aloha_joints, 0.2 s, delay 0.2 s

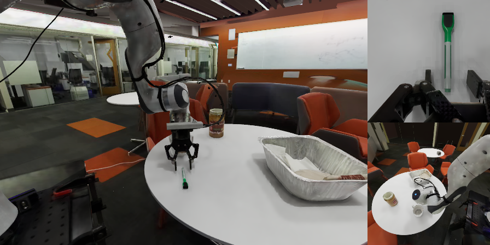R joints 14 52 5 -100 -30 128 -23, 529 113 21, -21 -41 -89, -90 43 1, 55. Camera 214 -420 422, 49 81 -32, 85 -53 -3
[0.247, 0.907, 0.083, -1.753, -0.520, 2.233, -0.409, 0.62]

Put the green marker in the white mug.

[0.250, 0.932, 0.075, -1.741, -0.520, 2.247, -0.388, 0.62]
